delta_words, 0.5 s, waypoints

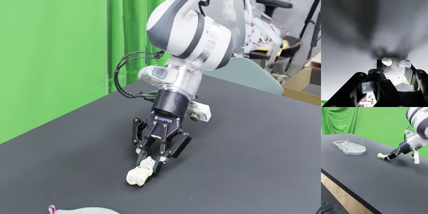R -25 548 844, -35 74 -57, 86 0 -51, 35. Camera 566, 0 44 90, 100 0 0

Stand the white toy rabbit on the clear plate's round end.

R up 12 near 6 tipaway 2 tipright 2 close 34
